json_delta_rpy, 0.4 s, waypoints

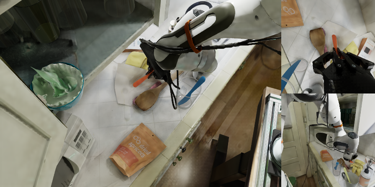R 576 -117 69, 38 17 -91, 76 -62 20, 13. Camera 432 353 870, 17 -42 -89, -93 -36 0

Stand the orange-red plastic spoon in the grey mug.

{"arm": {"position": {"x": -130.6, "y": -59.6, "z": 105.0}, "rotation": {"roll": -22.8, "pitch": 16.8, "yaw": 1.0}, "grip": 0.00}}
